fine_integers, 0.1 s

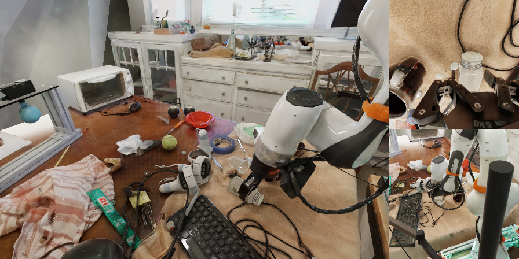R 463 92 26, 20 -5 -98, 24 97 0, 65. Camera 380 533 506, 46 -72 -52, -85 -53 -1
46343,9179,2618,3548,29134,-318,6530

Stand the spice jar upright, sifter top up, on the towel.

46341,9186,2618,3538,29116,-326,2465
